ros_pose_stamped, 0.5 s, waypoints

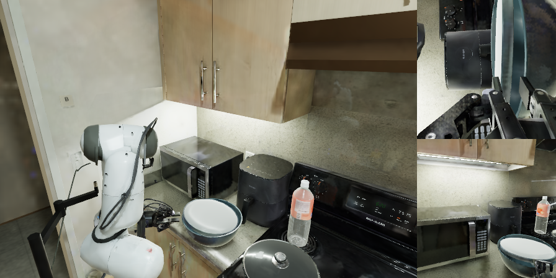R 352 164 155, 82 -56 -11, -9 7 -99, 27. Camera -232 -530 858, 71 61 -33, 65 -76 0
pose: {position: {x: 0.3517, y: 0.1640, z: 0.1548}, orientation: {x: -0.344, y: 0.662, z: -0.588, w: 0.313}}
gripper: {position: 0.0274}

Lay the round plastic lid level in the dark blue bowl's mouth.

pose: {position: {x: 0.3548, y: 0.1714, z: 0.1836}, orientation: {x: -0.342, y: 0.660, z: -0.592, w: 0.312}}
gripper: {position: 0.0271}
